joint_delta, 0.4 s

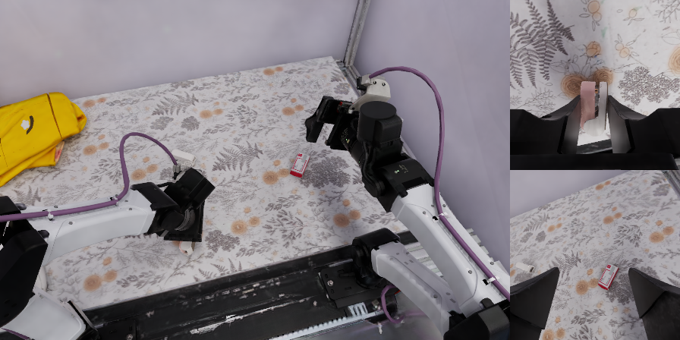R joints 4 36 32 -12 6 21, 281 -287 229, 97 -3 -26, -11 -95 -31, 91. L joints -57 91 50 -30 -14 -37, 191 68 35, 41 -11 -91, -30 -95 -1, 31. Camera -194 5 795, 56 -15 -81, -25 -97 0

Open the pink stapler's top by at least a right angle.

L496536498542476474493
